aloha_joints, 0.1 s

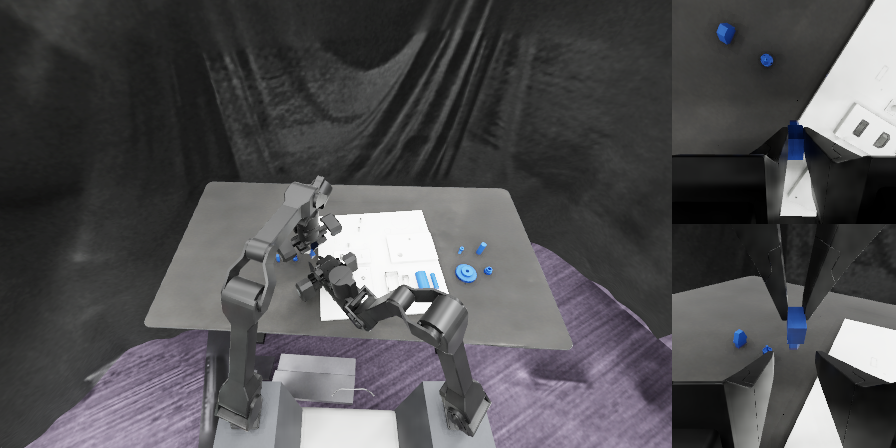R joints 47 117 47 55 13 3, 375 98 76, 81 54 -25, 56 -83 1, 31. L joints -21 121 109 -75 -4 -54, 396 114 110, 7 5 -100, 56 -83 0, 9. Camera -90 22 844, 62 2 -78, 0 -100 -2
[-0.359, 2.110, 1.905, -1.317, -0.073, -0.947, 0.10, 0.826, 2.049, 0.826, 0.964, 0.230, 0.054, 0.36]

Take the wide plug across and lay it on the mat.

[-0.355, 2.118, 1.938, -1.344, -0.068, -0.943, 0.04, 0.826, 2.049, 0.826, 0.964, 0.230, 0.054, 0.36]
